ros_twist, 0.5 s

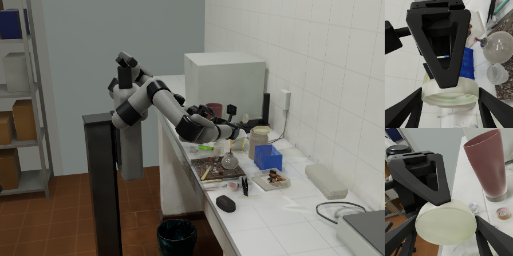R 404 -25 188, -4 99 -9, 89 -1 -45, 61. L 397 -9 189, 43 -87 -25, -45 4 -89, 59. Camera -368 -1632 814, 35 87 -34, 93 -38 0

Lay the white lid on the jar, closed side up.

right_twist: {linear: {x: 0.000, y: 0.000, z: -0.002}, angular: {x: 0.00, y: 0.00, z: 0.00}}
right_gripper: {position: 0.055}
left_twist: {linear: {x: 0.000, y: 0.000, z: -0.001}, angular: {x: 0.00, y: 0.00, z: 0.00}}
left_gripper: {position: 0.079}
